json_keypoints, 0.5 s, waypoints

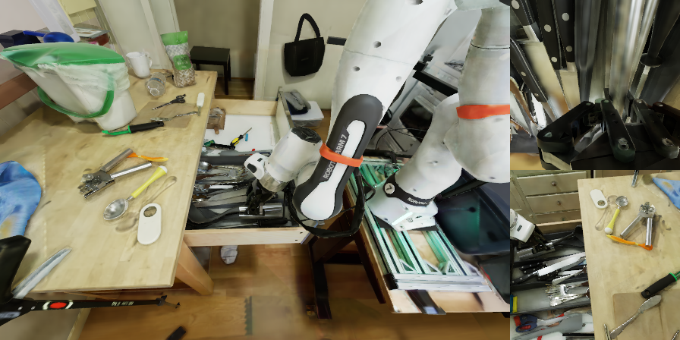R 509 36 -134, 38 7 -92, -19 98 0, 21. Camera 507 336 431, -3 -65 -76, -100 -2 6
{"arm": {"points": [464.3, 27.4, -22.7, 513.4, 16.2, -133.5, 505.4, 56.7, -133.5]}}

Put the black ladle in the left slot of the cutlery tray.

{"arm": {"points": [464.7, 27.7, -11.0, 515.5, 7.2, -121.9, 503.9, 66.1, -121.9]}}
